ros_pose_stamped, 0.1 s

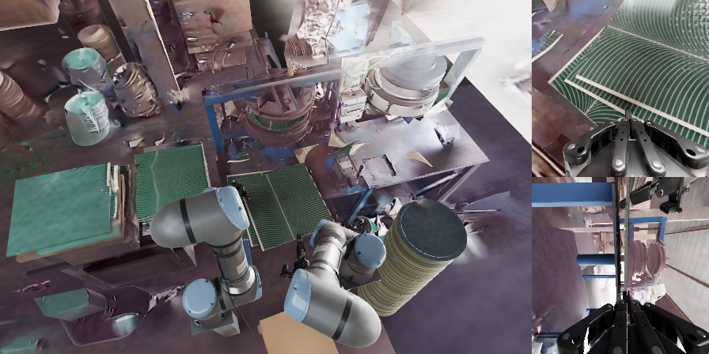R 190 -124 0, 98 -21 1, -1 0 100, 2. L 398 100 4, 20 -35 -91, -88 -48 0, 1. Camera -231 138 1261, 52 -13 -85, -26 -97 0
right_pose: {position: {x: 0.1896, y: -0.1238, z: -0.0005}, orientation: {x: 0.548, y: 0.444, z: 0.447, w: 0.550}}
right_gripper: {position: 0.0025}
left_pose: {position: {x: 0.3977, y: 0.0996, z: 0.0037}, orientation: {x: 0.843, y: -0.497, z: 0.179, w: 0.104}}
left_gripper: {position: 0.0006}

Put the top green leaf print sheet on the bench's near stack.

right_pose: {position: {x: 0.1847, y: -0.1598, z: 0.0445}, orientation: {x: 0.575, y: 0.409, z: 0.411, w: 0.578}}
right_gripper: {position: 0.0000}
left_pose: {position: {x: 0.3975, y: 0.0999, z: 0.0035}, orientation: {x: 0.843, y: -0.497, z: 0.178, w: 0.104}}
left_gripper: {position: 0.0000}
